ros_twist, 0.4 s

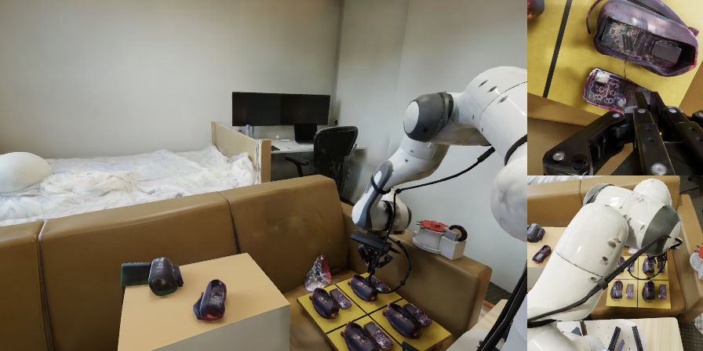R 501 -357 139, 0 4 -100, 98 21 0, 7. Camera 1 467 776, 81 -52 -28, -54 -84 0

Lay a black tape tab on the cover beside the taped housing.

twist: {linear: {x: 0.000, y: 0.000, z: -0.027}, angular: {x: 0.00, y: 0.00, z: -0.01}}
gripper: {position: 0.000}
